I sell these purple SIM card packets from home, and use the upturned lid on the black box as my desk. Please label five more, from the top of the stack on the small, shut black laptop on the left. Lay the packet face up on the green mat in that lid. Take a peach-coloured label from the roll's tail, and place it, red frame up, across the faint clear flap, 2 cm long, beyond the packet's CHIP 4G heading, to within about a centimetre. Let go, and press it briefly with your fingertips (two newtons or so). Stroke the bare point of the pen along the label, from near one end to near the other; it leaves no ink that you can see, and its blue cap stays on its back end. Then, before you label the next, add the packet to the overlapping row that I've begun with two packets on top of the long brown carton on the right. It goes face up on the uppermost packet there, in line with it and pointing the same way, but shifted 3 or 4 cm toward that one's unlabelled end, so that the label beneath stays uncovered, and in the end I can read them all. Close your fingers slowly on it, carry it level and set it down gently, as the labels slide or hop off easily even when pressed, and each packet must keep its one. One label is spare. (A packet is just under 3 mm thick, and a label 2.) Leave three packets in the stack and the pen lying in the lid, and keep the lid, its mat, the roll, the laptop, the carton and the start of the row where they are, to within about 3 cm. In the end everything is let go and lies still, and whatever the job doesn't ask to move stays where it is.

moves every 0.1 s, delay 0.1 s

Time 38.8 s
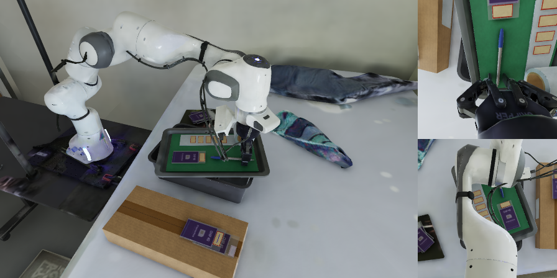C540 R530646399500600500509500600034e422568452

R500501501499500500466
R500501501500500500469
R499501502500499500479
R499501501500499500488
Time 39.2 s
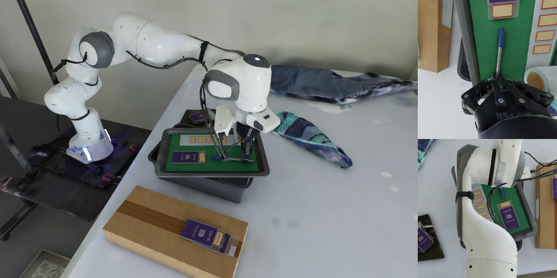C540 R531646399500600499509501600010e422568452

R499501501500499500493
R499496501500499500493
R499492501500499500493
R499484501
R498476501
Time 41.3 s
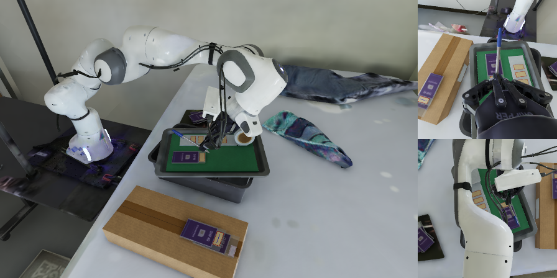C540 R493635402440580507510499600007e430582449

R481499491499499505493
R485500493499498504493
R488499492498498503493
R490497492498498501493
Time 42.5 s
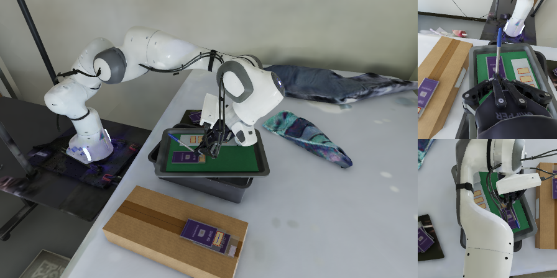C540 R489640401436577508510498599007e430581449

R492491492497498501493
R492491491498498500493
R492491491
R493493491
R493495493
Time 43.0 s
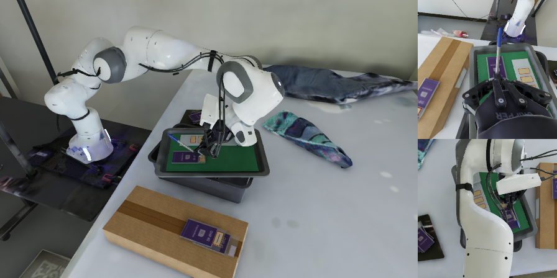C540 R489640401436576507510499600007e430580449

R495499496
R496502497
R497503497
R497503498
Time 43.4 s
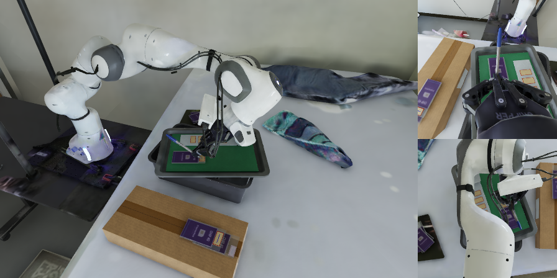C540 R488640400436577506509500600007e429579449

R498503498
R498502498
R498501498
R498501498
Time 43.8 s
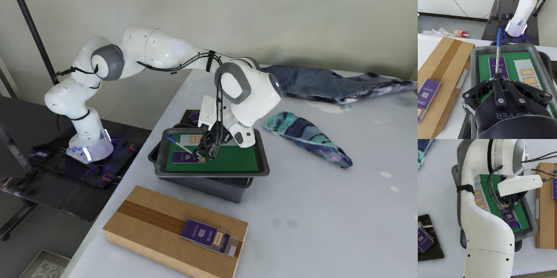C540 R488641400436577506509500600007e429578449

R498501498
R498501498
R498501498
R499501498
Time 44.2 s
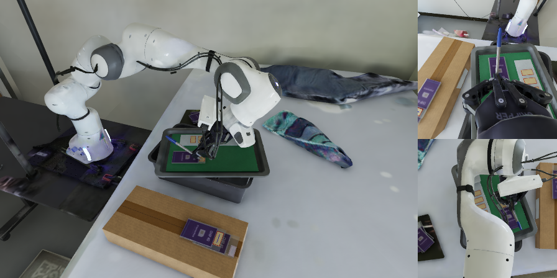C540 R487641400436577506509500600007e428578450

hold
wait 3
R500501503
R500500506
R500500510
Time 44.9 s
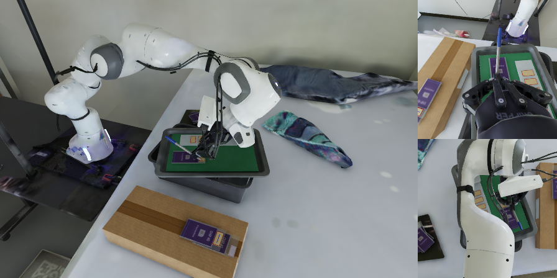C540 R487641399436577505508500600007e428577450

R500500513
R500500515
R501500516
R501500517
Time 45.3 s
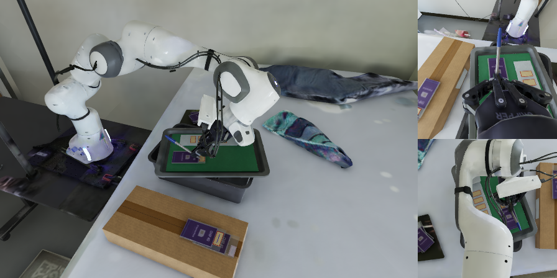C540 R487641401436576504507500600007e428576451

R501500517
R501500518
R502500518499503500493
R502500515499503500493
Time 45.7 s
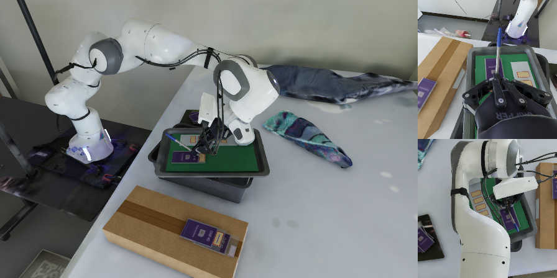C540 R487641404435576504506500600007e427574452

R502501515499503500493
R502501515499503499493
R502501514499503499493
R502501512500503499493
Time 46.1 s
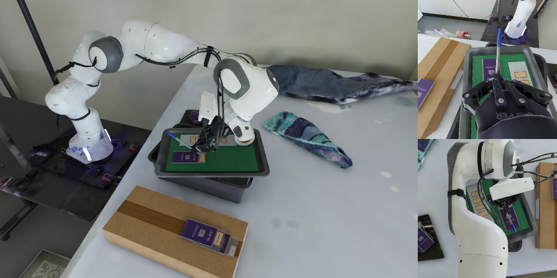C540 R487641406435576504506500600007e427573454

R502500509500503499493
R502500506500503499493
R502500504500503499493
R502500503500503499493
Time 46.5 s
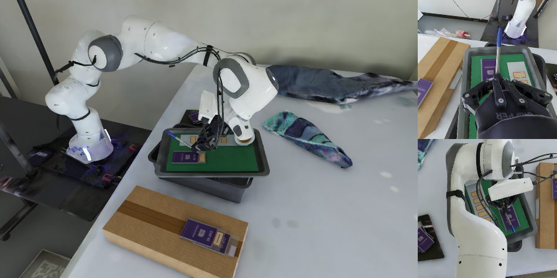C540 R487641407435576504506500600007e426572454

R502500502500503499493
R502500502500503499493
R502500502500503499493
R502500502500503499493
R502500502500503499493
R502500502500503499493
R502500502
R502500502
R503500502
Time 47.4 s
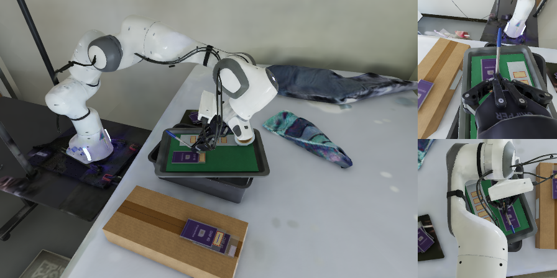C540 R486641407435576504507501600007e426572454

R503500502
R503500502
R503500502
R503500502
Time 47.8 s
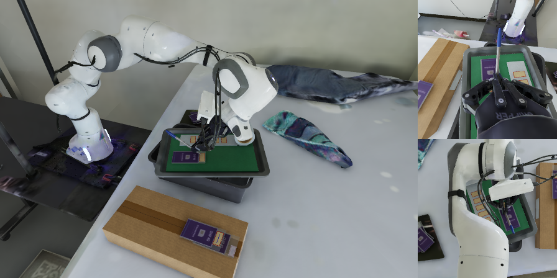C540 R486641407436577505509501600007e426572454

R502500502
hold
hold
hold
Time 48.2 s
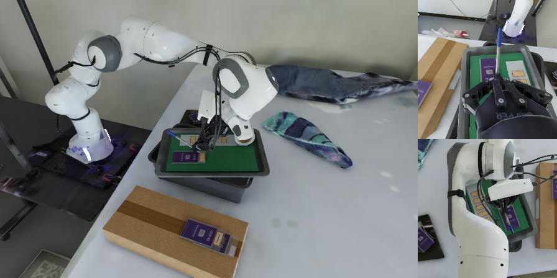C540 R487641408436577505509500600007e426572454

hold
R500500499
R500501499
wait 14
R500496499
R500491500
R500483500
R498475501
R507474499500500497493
R517476497499500492493
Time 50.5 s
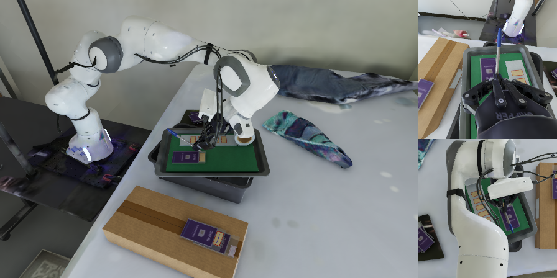C540 R488638408437577505509501600007e427573453

R530481495499500486493
R540486494499500481493
R534490494500500483493
R535492494500500481493
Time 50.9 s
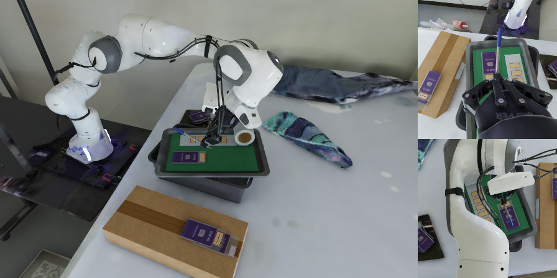C540 R497634406447585503508502600007e426573453

R538493494499500479493
R542494495499500475493
R542492497499500474493
R540495500500500475493
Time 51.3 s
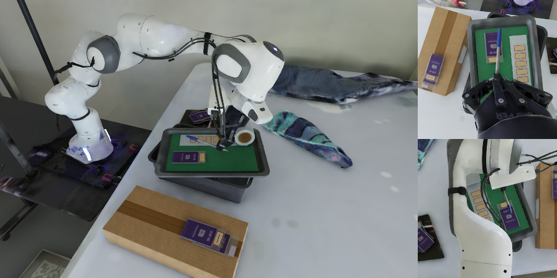C540 R510635402466594500508503600007e426573452

R537498502501500477493
R529500504501500481493
R528504504501500484493
R526504504501500486493
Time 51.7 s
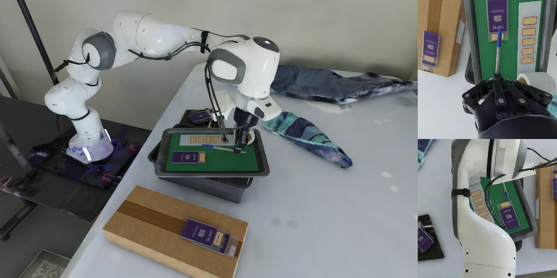C540 R524636399488599498508503600007e423570452

R521503505502500489493
R511505505502500492493
R504508505502500495493
R500509505501499497493
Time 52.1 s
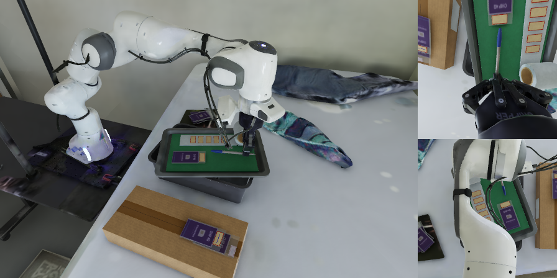C540 R531639399497600498509502600007e423570452

R498508506
R497505507
R497503507
R497501506
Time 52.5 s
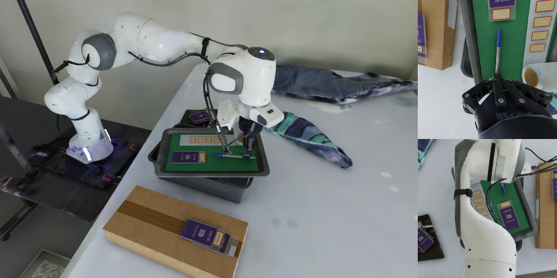C540 R531642399498600498509502600007e423570452

R497499506
R497498506
R497498506
R497498506
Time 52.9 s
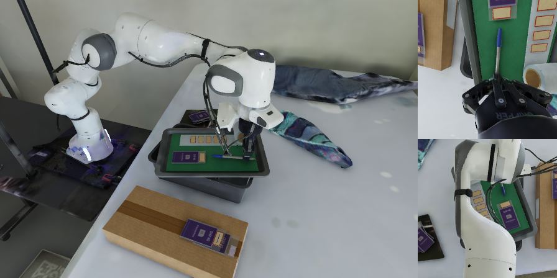C540 R531643399498600498509502600007e423570452

R497498507
R497497507
R497497507
R497497506
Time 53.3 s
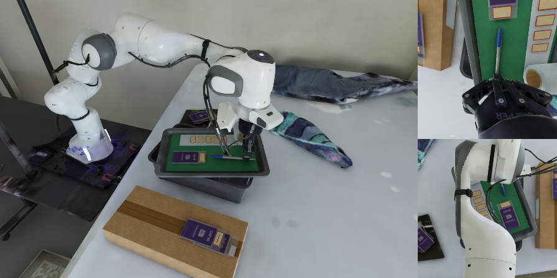C540 R531644399498600498509502600007e423570452

R497497506
R496499506
R495501505
R495503503
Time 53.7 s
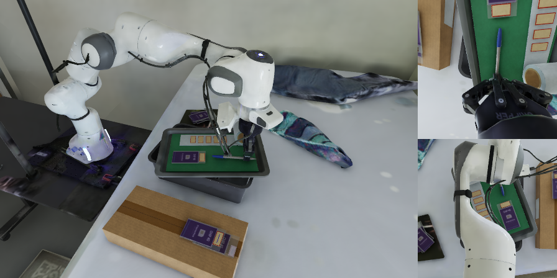C540 R532644399499600498509502600007e423569452

R495504502
R496505501
R497505501
R497504501
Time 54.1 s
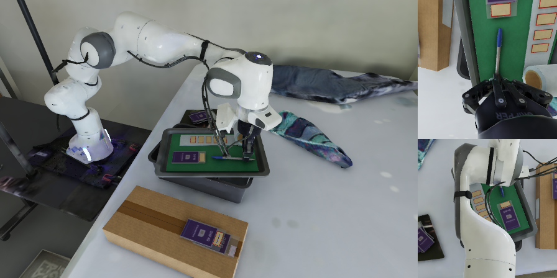C540 R531646400500600499509501600007e422568452

R497503501
R497501501
R497501501
R497501501
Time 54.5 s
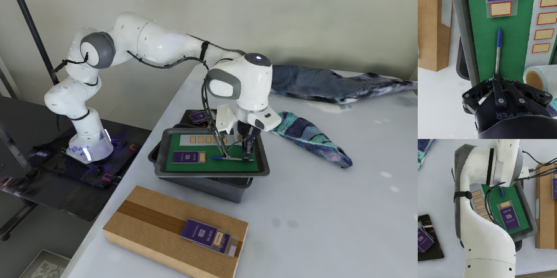C540 R531646400500600499509501600007e422568453

R497501501
R497502501
R498501500
R498501500
hold
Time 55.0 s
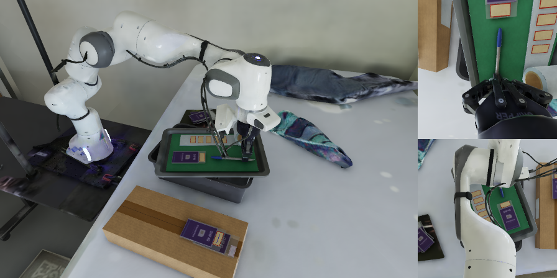C540 R531646400500600499509501600007e422568453

hold
R500500500500500500525
R500500500500500500525
R500494500500500500525
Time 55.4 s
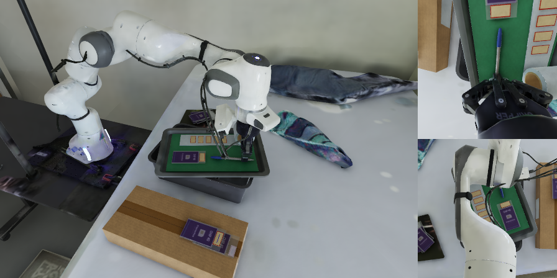C540 R530646400500600499508501600013e421567453

R501488500500500500515
R501478501500500500506
R501470501
R487470502
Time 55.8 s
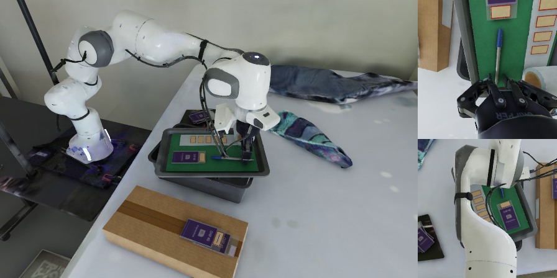C540 R531645400501600499508501600033e421567453

R473473503501499501500
R458480503501498502500
R448485504501498502500
R443488504500497502500
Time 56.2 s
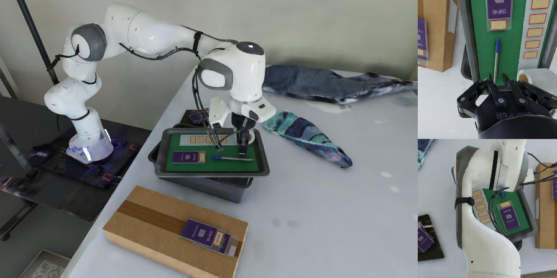C540 R525638401501600500507500600033e416562454

R457491503
R456493502498498501535
R454495501497498500535
R449497499497497500533
